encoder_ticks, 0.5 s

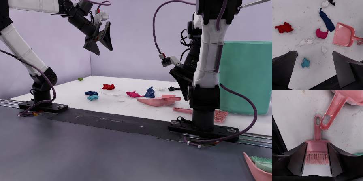R joints 14 66 41 -57 -20 -67, 167 -230 68, 4 37 -93, 99 -13 -1, 45. L joints -22 55 53 -34 8 -13, 256 168 222, 70 -42 -58, -33 -91 26, 85. Camera -676 -364 280, 90 37 -23, 38 -93 0
2208,2800,2516,1400,1816,1286,45,1801,2670,2656,1657,2134,1898,85

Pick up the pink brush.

2205,2826,2465,1484,1819,1284,45,1801,2670,2656,1657,2134,1898,85
